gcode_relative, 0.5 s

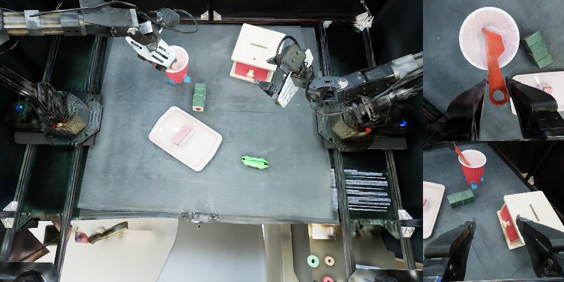R 76 -157 207, 53 69 -49, 84 -52 19, 58. L 129 147 151, 17 -12 -98, -57 -83 1, 24. Camera -318 -24 836, 29 1 -96, 2 -100 -1

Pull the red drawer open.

T1 G91 G1 X13.5 Y7.3 Z-32.1 A-34.7 B-16.1 C12.9 S46.5
T2 G91 G1 X-12.1 Y4.2 Z109.4 A-1.5 B-0.4 C-0.7 S7.2
